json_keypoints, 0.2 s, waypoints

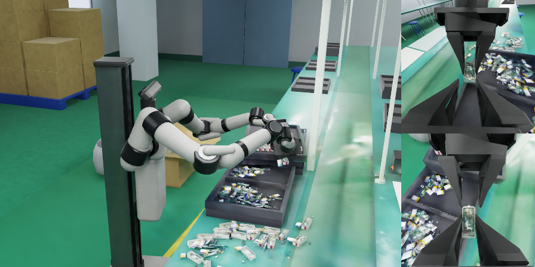R 569 77 184, -4 66 -75, 98 16 8, 23. L 566 114 185, 18 -87 -45, -98 -16 -8, 34. Base. Camera 431 -1569 875, -12 93 -34, 99 12 0
{"right": {"points": [573.9, -1.7, 274.2, 547.2, 73.8, 182.2, 589.9, 80.6, 185.6]}, "left": {"points": [544.4, 219.1, 239.2, 539.7, 110.0, 182.5, 593.0, 118.9, 186.9]}, "base": [0.0, 0.0, 0.000]}

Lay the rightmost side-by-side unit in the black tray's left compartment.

{"right": {"points": [573.9, -1.7, 274.2, 552.7, 74.6, 182.7, 584.5, 79.7, 185.2]}, "left": {"points": [545.2, 212.9, 236.7, 540.8, 103.9, 180.0, 593.2, 112.6, 184.4]}, "base": [0.0, 0.1, 0.000]}
